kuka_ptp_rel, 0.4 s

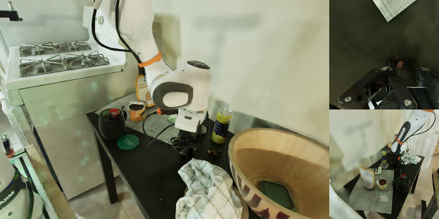R joints 7 29 -20 -129 23 155 79, 508 -148 12, 0 0 -100, 93 -37 0, 31. Camera 102 -418 505, 61 59 -53, 72 -70 4

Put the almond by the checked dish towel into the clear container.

PTP_REL {A1 -0.13, A2 0.17, A3 0.08, A4 0.20, A5 0.03, A6 -0.04, A7 -0.05}
GRIP(30.6)
